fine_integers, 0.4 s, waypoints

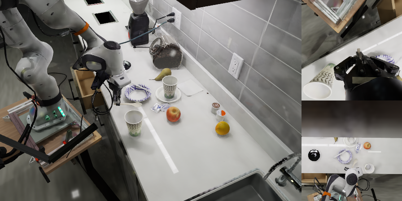R 251 -266 61, 0 3 -100, 72 70 2, 11. Camera -191 -1013 876, 49 54 -68, 74 -67 0
25140,-26645,6126,-12217,-28827,-382,1124

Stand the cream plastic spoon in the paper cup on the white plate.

30905,-28598,17614,-15028,-24540,-5692,0
